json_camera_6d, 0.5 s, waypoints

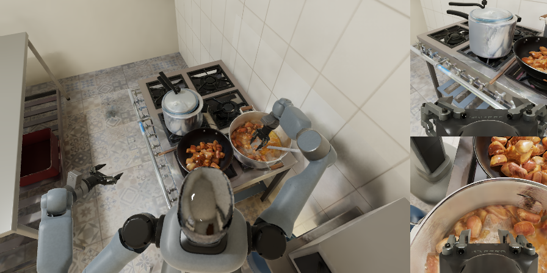R 283 60 1256, -34 68 65, -52 -71 47, 49. L -445 158 1061, 34 -27 90, 90 37 -23, 103. Camera 1210, 2 -57 -82
{"right": {"position": [0.283, 0.060, 1.256], "rotation": [-0.783, 0.184, -0.594, -0.523, -0.711, 0.470], "gripper": 0.049}, "left": {"position": [-0.445, 0.158, 1.061], "rotation": [0.273, -0.886, -0.375, 0.898, 0.374, -0.230], "gripper": 0.103}}

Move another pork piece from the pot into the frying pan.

{"right": {"position": [0.305, 0.083, 1.277], "rotation": [-0.774, 0.195, -0.602, -0.541, -0.696, 0.472], "gripper": 0.049}, "left": {"position": [-0.445, 0.158, 1.061], "rotation": [0.273, -0.886, -0.375, 0.898, 0.374, -0.230], "gripper": 0.103}}
